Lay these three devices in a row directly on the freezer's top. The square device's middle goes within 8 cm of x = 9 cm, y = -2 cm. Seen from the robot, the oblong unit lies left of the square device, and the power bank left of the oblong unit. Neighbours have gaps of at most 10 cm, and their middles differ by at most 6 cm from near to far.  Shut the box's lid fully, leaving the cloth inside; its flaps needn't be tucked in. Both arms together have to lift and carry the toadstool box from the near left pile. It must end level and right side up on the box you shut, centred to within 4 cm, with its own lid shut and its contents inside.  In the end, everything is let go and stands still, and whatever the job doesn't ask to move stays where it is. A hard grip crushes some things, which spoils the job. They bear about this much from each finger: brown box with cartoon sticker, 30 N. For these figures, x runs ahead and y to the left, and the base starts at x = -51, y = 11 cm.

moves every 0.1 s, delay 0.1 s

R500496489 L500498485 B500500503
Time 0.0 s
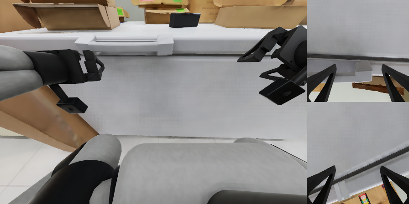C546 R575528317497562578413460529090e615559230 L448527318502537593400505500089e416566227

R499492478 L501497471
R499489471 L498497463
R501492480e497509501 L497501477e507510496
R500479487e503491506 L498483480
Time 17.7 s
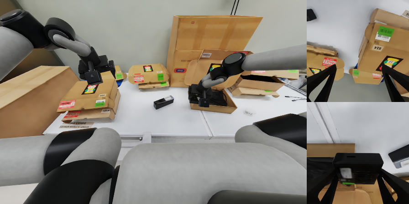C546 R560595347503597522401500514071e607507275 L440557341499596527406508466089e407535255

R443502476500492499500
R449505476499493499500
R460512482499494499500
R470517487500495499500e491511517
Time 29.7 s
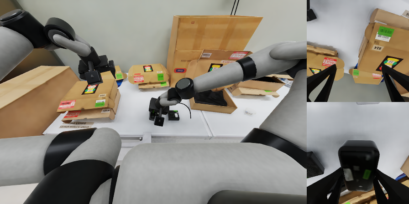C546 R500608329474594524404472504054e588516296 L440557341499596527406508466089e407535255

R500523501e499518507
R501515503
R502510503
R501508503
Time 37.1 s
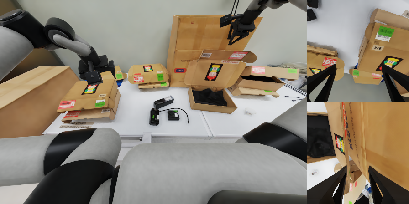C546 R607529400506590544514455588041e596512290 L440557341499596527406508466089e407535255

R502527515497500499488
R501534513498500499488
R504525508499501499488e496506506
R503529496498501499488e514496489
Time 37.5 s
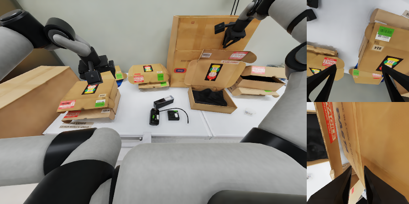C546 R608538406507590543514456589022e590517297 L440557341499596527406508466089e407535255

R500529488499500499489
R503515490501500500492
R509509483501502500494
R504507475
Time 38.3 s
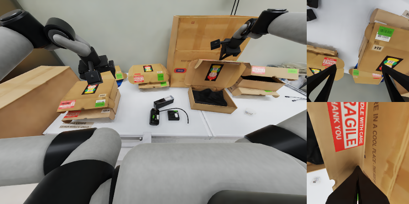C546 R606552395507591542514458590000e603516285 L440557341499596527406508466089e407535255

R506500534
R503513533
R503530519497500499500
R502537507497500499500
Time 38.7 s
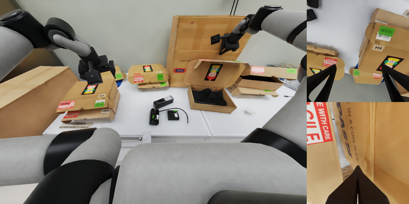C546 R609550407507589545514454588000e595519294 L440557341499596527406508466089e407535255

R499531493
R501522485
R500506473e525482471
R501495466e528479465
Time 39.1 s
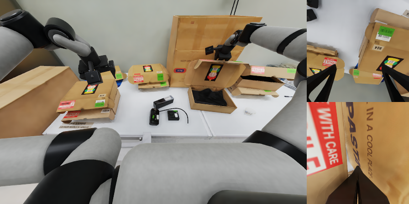C546 R606562404506591542512458590000e597521292 L440557341499596527406508466089e407535255

R503493475
R505494476
R503499469
R500501471
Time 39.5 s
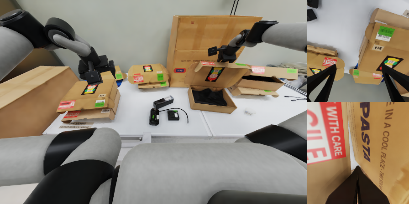C546 R605561393507591542513458590000e606516282 L440557341499596527406508466089e407535255

R502501472
R501503468
R498506471
R501508472
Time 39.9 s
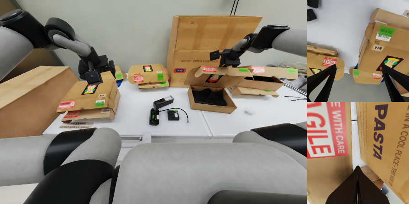C546 R603562381507590543512456589000e614520271 L440557341499596527406508466089e407535255

R500513469
R498512473
R500515475
R500518473
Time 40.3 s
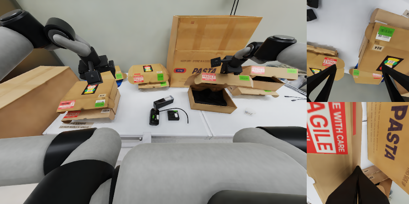C546 R602567371507590543513457589000e620529262 L440557341499596527406508466089e407535255

R498517476
R501523478
R501526477
R499524479
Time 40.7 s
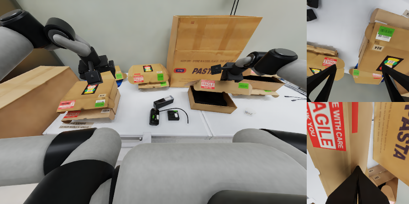C546 R601573362507590544512455589000e622540255 L440557341499596527406508466089e407535255

R500528480
R501529481
R500526484
R501532485
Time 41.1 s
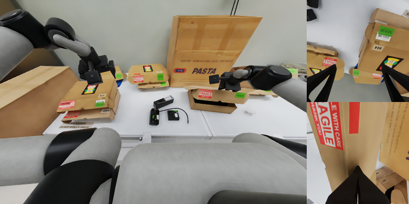C546 R599583355507590543512456589000e622551248 L440557341499596527406508466089e407535255

R501532487
R501524491
R501523493
R502523495
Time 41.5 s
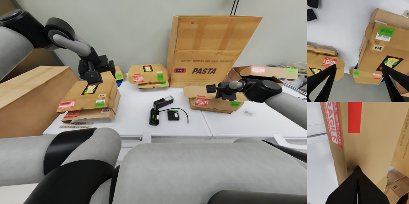C546 R599593351506590543513457589000e621556244 L440557341499596527406508466089e407535255

R502527494
R501527493
R502517497
R502513499
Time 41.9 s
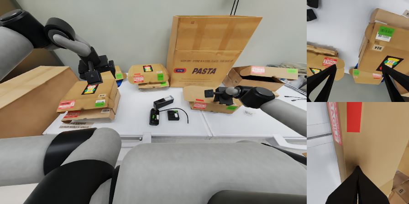C546 R599601349506590543513457589000e621558242 L440557341499596527406508466089e407535255

R502509499
R502505498
R502492499
R502481499
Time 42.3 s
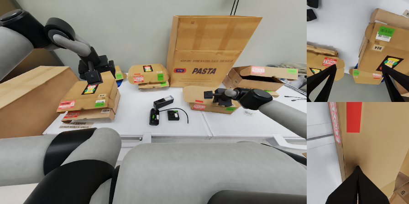C546 R599603349506590543513457589000e621558242 L440557341499596527406508466089e407535255

R503469500
R502462500
R501477499
R500494499
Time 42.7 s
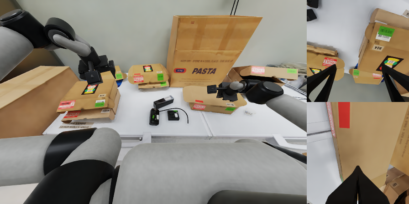C546 R600591350508589544513455589000e621557242 L440557341499596527406508466089e407535255

R499504497
R500504497
R500504497
R500504497
R500503498
R500502499
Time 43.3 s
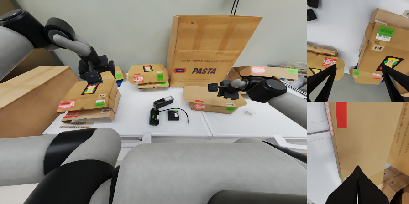C546 R600590350508589544513455588000e621557243 L440557341499596527406508466089e407535255

hold
hold
hold
hold
R499500501499499500540 L500501500498497498460
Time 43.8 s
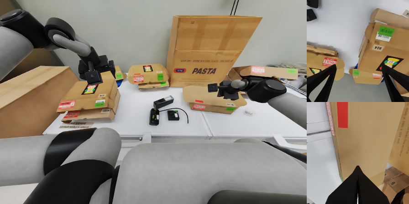C546 R600591350508590544513456589000e621557243 L440557341499596527406508466089e407535255

R499501502498497500540 L499502501497494496460
R497501504496494499540 L497507502493487491460
R496501506494491499535 L496510503490481487460
R494501510492487499523 L494515504487477484460
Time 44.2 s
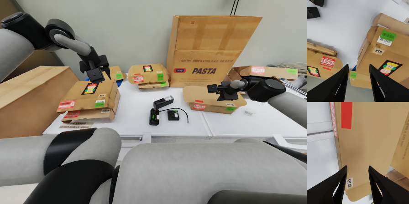C546 R599593350505592539509460591049e621555244 L440558342504598522412514454033e407535255

R494502512490484499510 L494516504487476483474
R493502513489483498500 L494515505487475483494
R492501514489482498500 L495514505487475482500
R493501514489482498500 L495514506487475482500
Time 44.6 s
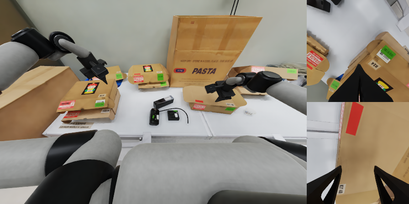C546 R596596353498597525488475596065e622547253 L438564343522597508437520425000e406537255

R493501514490482498500 L494515506487475482500
R493501513491484498500 L494515506487474482500
R493501513492485498500 L494514506488474482500
R494501511493487498500 L494513505488476483500
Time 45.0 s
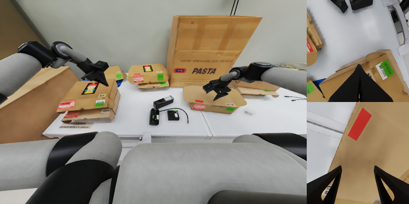C546 R594597357495600508465490593065e619533265 L436569346543590503472517405000e406540255

R495502509493489498500 L494513505489477484500
R496505506494491499500 L495510504491482487500
R497504505496493499500 L496508503493486490500
R497502503498495499500 L496505503496490493500
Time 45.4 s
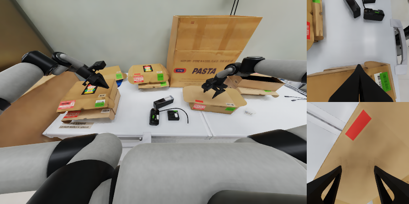C546 R592598360496600499452499588065e614526275 L435573347559580505501505400000e406542254

R498501502498497500500 L497503502497492495500
R499500502 L497502501498495497500
R500500502 L498502501
hold
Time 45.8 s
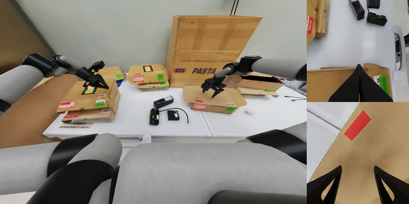C546 R591598361496600497450500586065e612525277 L434574348563578507510502400000e406543253

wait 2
B500505500
B500510500
B500515500
B500518500
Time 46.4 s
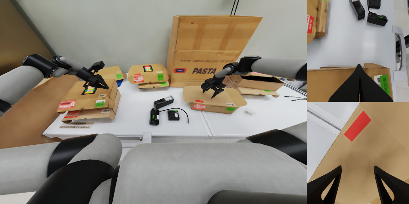C546 R591599361496600497449501586065e611525277 L433575348563577508510501401000e405543253

B500520500
B500520500
B500520500
B501520500
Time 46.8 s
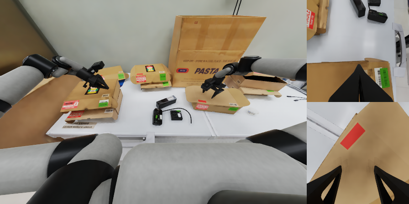C546 R596599362496600497449501586065e617525279 L438575349563577508511501401000e411544254

B501519500
B501519500
B501519500
B500519500
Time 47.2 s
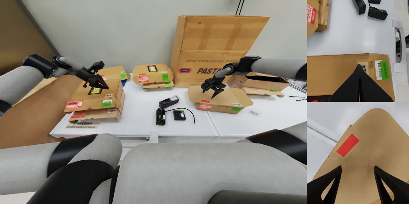C546 R594598361496600497450501587065e614524277 L436574350563577507510501400000e407543255

B500520500
B500520500
B500520500
B501520500
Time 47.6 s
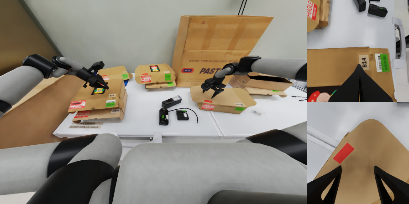C546 R593599362496600497450501587065e613526278 L435576350563577507510501400000e406544255

B501520500
B501519500
B501519500
B500519500
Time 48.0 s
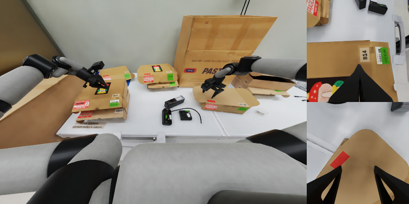C546 R594603362496600497450501586065e614529278 L436579350563577507510501401000e407547255

B500520500
B500520500
B500520499
B501520500
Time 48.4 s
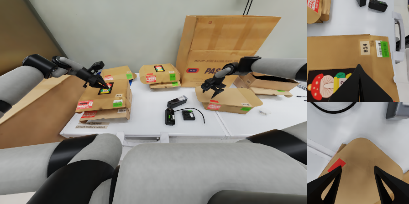C546 R592598360496600497449501586065e612524277 L434574348563577508510501401000e406543253

B501519500
B501519500
B500519500
B500520500
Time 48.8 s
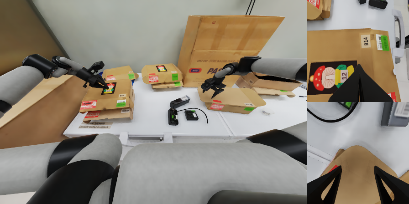C546 R593600361496600497450501587065e613526278 L435576350563577507510501400000e406545255

B500520500
B500520500
B501520500
B501520500
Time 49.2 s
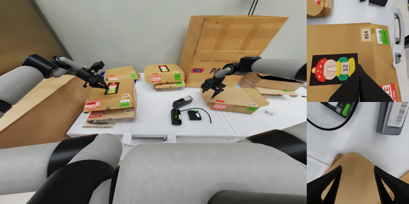C546 R593600361496600497450501587065e612526278 L435576351563577507509501400000e406544256

B501520500
B501520500
B500519500
B500519500
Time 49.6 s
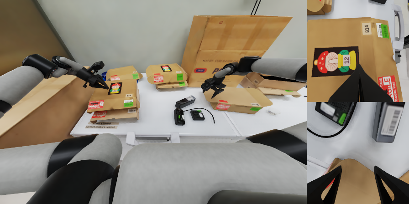C546 R594597360496600497450501586065e614523277 L436573348563577507510501401000e407542253

B500519500
B500520500
B500520500
B501520500
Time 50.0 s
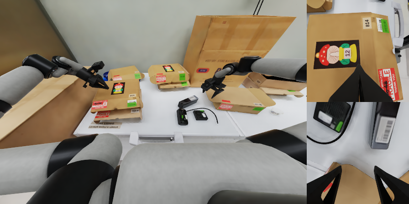C547 R594601361496600497450501586065e614528278 L436578350563577507510501401000e408546255

B501520500
B501520500
B501519500
B500519500
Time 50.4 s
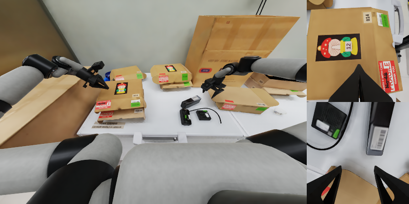C545 R590599359496600497450501587065e609525275 L432575348563577507509501400000e403544253

B500519500
B500520500
B500520500
B500520500
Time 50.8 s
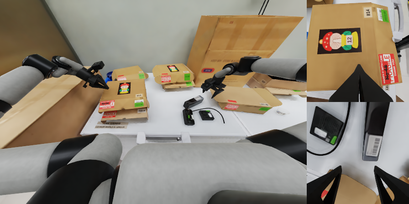C546 R593599359496600497450501587065e613526276 L436576348563577507510501400000e407544253

B501520500
B501520500
B501519500
B501519500
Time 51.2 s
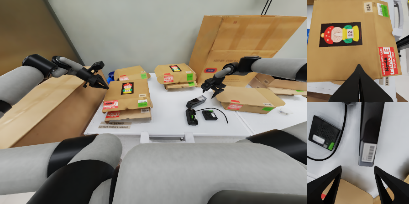C546 R591597364496600497450501586065e611523281 L433573352563577507510501401000e405542257

B500519500
B500520500
B500520500
B500520500
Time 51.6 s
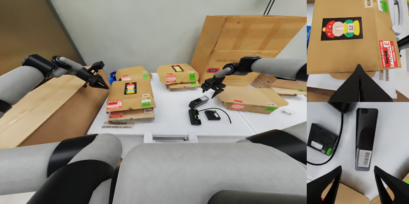C546 R592599367496600497450501587065e612526283 L434576355563577507510501400000e405544260

B501520500
B501520500
B501520500
B501520500
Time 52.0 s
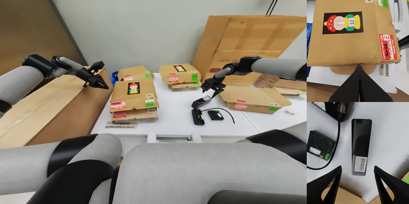C546 R591600362496600497449501586065e611527278 L433577349563577508510501401000e405545254

B500514500
B500509500
hold
hold
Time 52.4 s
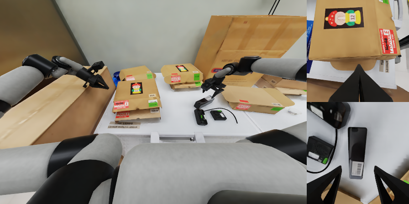C546 R593599363496600497450501586065e613525280 L435575351563577508510501401000e407543256

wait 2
R500502500
R501505500
R501507499
R501507500
R501507500500501499500
